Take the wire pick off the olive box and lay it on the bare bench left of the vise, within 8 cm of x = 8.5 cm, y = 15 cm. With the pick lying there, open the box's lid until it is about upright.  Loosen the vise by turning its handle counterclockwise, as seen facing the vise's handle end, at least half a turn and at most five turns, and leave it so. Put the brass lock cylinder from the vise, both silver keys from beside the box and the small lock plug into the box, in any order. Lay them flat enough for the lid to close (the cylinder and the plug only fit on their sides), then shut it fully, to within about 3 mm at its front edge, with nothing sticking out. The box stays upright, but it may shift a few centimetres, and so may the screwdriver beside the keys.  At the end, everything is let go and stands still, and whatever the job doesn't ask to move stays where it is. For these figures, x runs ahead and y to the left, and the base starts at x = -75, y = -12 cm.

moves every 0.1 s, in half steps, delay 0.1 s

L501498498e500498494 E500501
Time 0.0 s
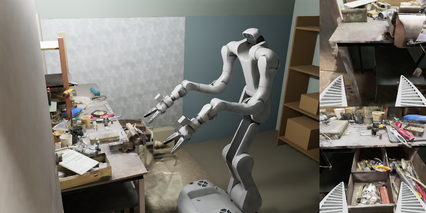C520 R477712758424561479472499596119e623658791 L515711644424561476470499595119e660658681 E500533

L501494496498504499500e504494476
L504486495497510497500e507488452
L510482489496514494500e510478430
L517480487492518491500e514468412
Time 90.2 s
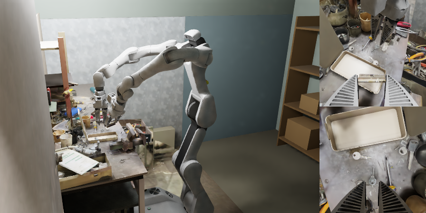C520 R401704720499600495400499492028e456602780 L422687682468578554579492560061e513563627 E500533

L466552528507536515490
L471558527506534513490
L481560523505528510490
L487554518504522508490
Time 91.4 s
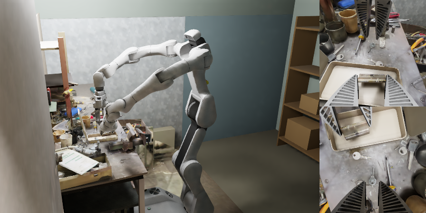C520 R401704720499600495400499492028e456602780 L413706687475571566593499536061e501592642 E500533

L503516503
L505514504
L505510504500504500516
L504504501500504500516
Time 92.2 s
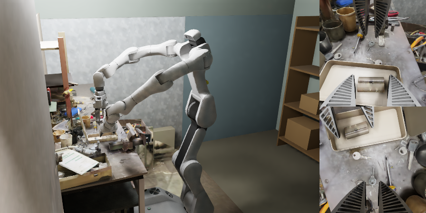C520 R401704720499600495400499492028e456602780 L414708688476571566594499535075e501595644 E500533

hold
L501504498
hold
hold
hold
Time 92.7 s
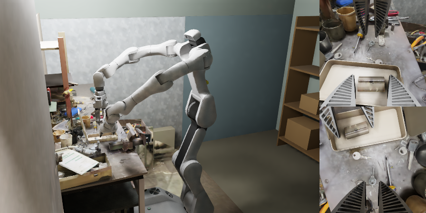C520 R401704720499600495400499492028e456602780 L414709688476571566594499535075e501592642 E500533

hold
L500468500
L500436500
L500402487
L504386478
L525398452
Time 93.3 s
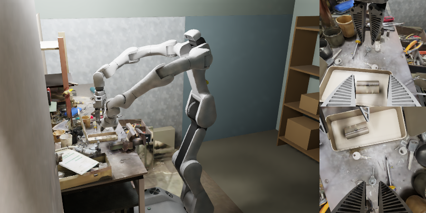C520 R401704720499600495400499492028e456602780 L417694687478572566594498534075e504581635 E500533

L541418430
L544444429
L537454441
L540464445e552472451
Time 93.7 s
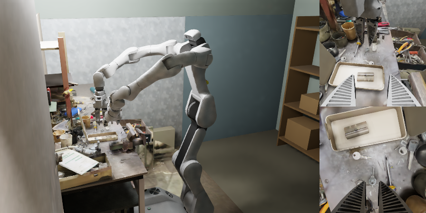C520 R401704720499600495400499492028e456602780 L426683675477572566594498535075e513569625 E500533

L523474466e536484467
L526476465
L538474456
L541468447
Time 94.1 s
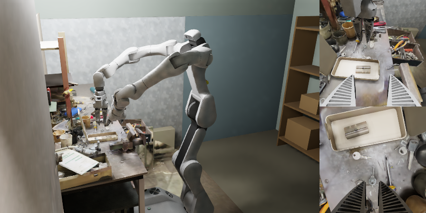C520 R401704720499600495400499492028e456602780 L433679666477572566594498535075e520565618 E500533

L523474468
L523476468
L534476461
L533472457
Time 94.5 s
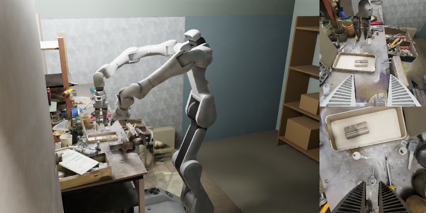C520 R401704720499600495400499492028e456602780 L439675660477572566594499535075e526562614 E500533

L523474466
L511484483
L511488487
L515488484
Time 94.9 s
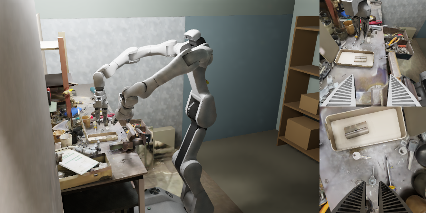C520 R401704720499600495400499492028e456602780 L443672653476571566594499535075e532560611 E500533

L513486483
L511488487
L510490491
L507492492
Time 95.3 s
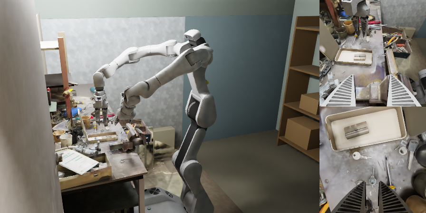C520 R401704720499600495400499492028e456602780 L446670650476571566594499535075e535560610 E500533

L507492494
L507494494
L507492494
L507494494
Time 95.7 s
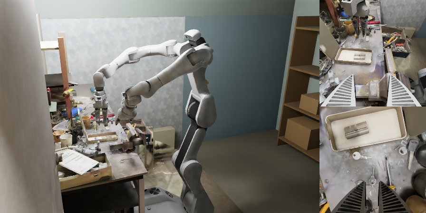C520 R401704720499600495400499492028e456602780 L448669648476571566594499535075e536559609 E500533

L503494499
L500496500
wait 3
R500518500502504501500
R500532500502506501500
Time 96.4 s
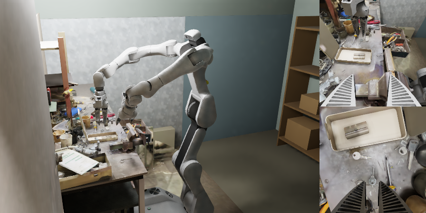C520 R400704720498600496400498492028e457602780 L448669648476571566594499535075e537559609 E500533

R504534501501506498500
R506530500
R505526498
R506522496501502498500
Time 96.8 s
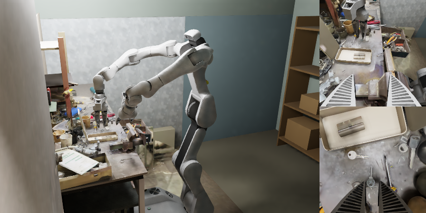C520 R400710720498600496400498495028e457605778 L448669648476571566594499535075e537559609 E500533

R506518496
R506516496
R505516498
R503514497
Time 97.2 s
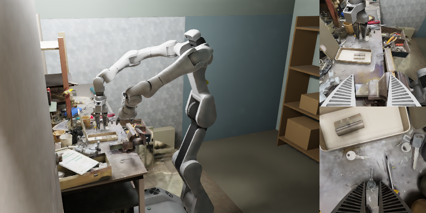C520 R400713720499600497400499496028e458607776 L448669648476571566594499535075e537559609 E500533

R503512497e499498502
R503512497e499498502
R499506497
R499506497
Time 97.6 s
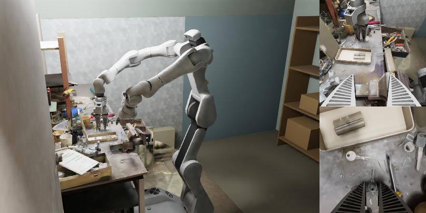C520 R401714720499600497400499496028e458607776 L448669648476571566594499535075e537559609 E500533

R503506499
R504504500
R504504501
R504504501
R504506500
R504504500
R504504501
R504504501
R504504500
R504504500
R504504501
R504504501
R504504500
R504502500
R504502501500500500495
R504502501500500500495
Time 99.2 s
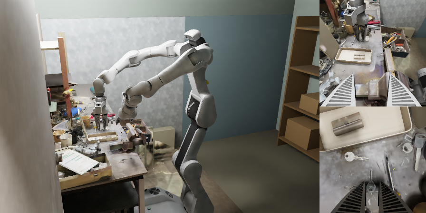C520 R400714720498600497400498496028e458607776 L448669648476571566594499535075e537559609 E500533

R504502501498500499494
R500502500500500500494
R497502501500500500494
R497502501500500500494
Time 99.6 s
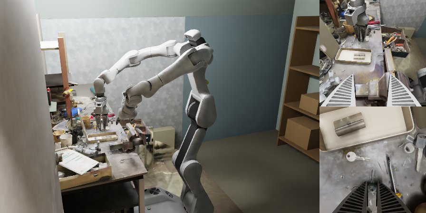C520 R401714720499600496400499496019e458607777 L448669648476571566594499535075e537559609 E500533

R499502502500500500495
R499502502500500500495
R497480501500500500507
R497458501
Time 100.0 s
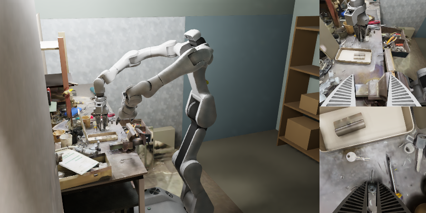C520 R401714720499600496400499495019e458606777 L448669648476571566594499535075e537559609 E500533

R496442500
R495438502
R495460502
R495482502
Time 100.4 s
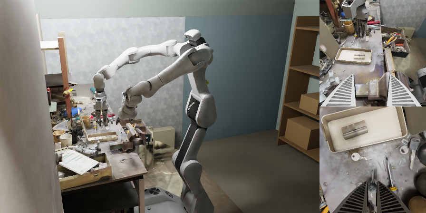C520 R401704720499600496400499495019e456602779 L448669648476571566594499535075e537559609 E500533

R499496502
hold
R499496502
R499496502
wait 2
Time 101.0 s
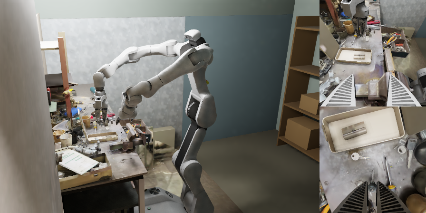C520 R401704720499600496400499495019e456601779 L448669648476571566594499535075e537559609 E500533

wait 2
R497500469494500500500
R491500439485500499500
R493500440485498499500
R496504443485498499500
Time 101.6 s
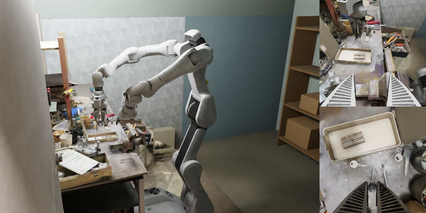C520 R400703714499600491400499496019e456602777 L448669648476571566594499535075e537559609 E500533

R494502430483498500500
R493504421481498499500
R498506444487498500500
R498506444487500500500
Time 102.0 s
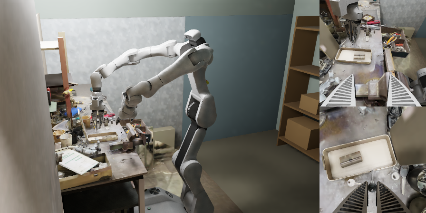C520 R398702701499598480400498496019e458604772 L448669648476571566594499535075e537559609 E500533

R496506432484500498500
R496508432484498498500
R498508444487498500500
R503506465492498499500
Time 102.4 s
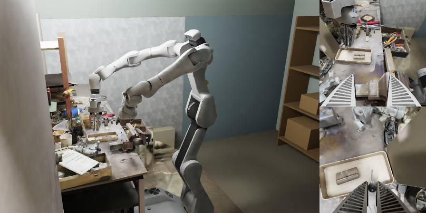C520 R397703690500596471400498496019e459607766 L448669648476571566594499535075e537559609 E500533

R503518480
R500526487
R502528488
R503526493
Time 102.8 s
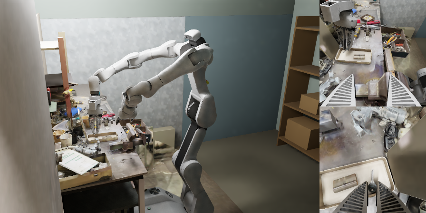C520 R396706686500595468400499496019e461609762 L448669648476571566594499535075e537559609 E500533

R502522494e505506493
R501518496
R493506491497500501500
R495508490
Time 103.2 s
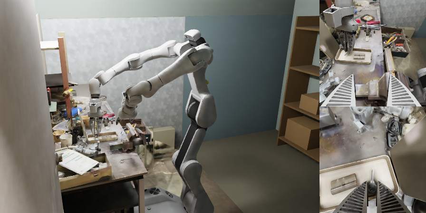C520 R396709686500595469400499496019e463610759 L448669648476571566594499535075e537559609 E500533

R501512492
R505514491
R504510495497498501516e501508503
R503506497497498501516e500506506
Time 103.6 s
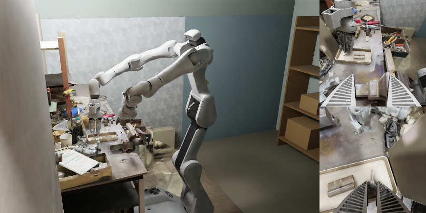C520 R397710684500594467400499495023e464611758 L448669648476571566594499535075e537559609 E500533

R502510505500500500511
R500510504
R499506502
hold
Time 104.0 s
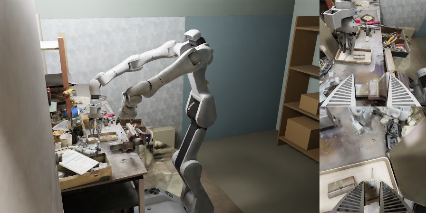C520 R397711685500594467400499496033e463612759 L448669648476571566594499535075e537559609 E500533

hold
hold
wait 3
R502470501502496501500
R502440505502492501500
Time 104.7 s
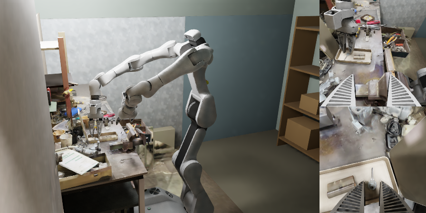C520 R398710685501594467400499494033e463611760 L448669648476571566594499535075e537559609 E500533

R497452518505478504500
R498480529508468507500
R504494525510462508500
R506494524510462508500
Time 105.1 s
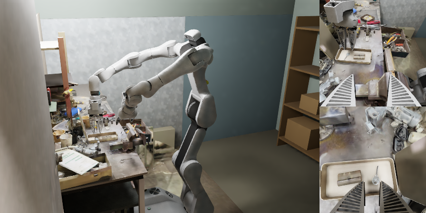C520 R399705689504596473403497474033e460608764 L448669648476571566594499535075e537559609 E500533

R507492522508462507500
R507492522508460507500
R506494524508460507500
R506494524509462505500e490476503
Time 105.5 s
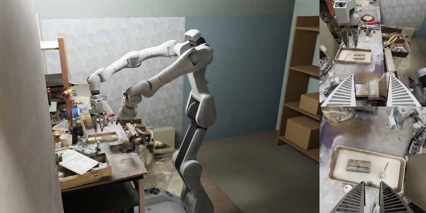C520 R402705693506598479413495451033e459606765 L448669648476571566594499535075e537559609 E500533

R505494526509462505500e490472505
R499484515507462509500
R505488515508460507500
R509494521508462507500
